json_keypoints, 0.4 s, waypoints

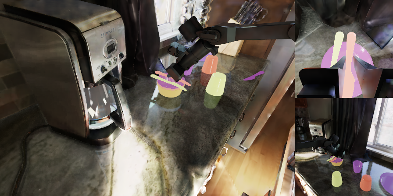R 514 29 86, 60 12 -79, 21 -98 1, 12. Camera 189 547 420, 52 -60 -61, -75 -67 2
{"arm": {"points": [441.6, 14.5, 180.7, 510.5, 44.6, 85.8, 517.3, 12.9, 86.2]}}

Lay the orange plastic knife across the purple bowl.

{"arm": {"points": [441.6, 14.8, 176.5, 509.3, 50.9, 81.6, 518.6, 7.4, 82.1]}}
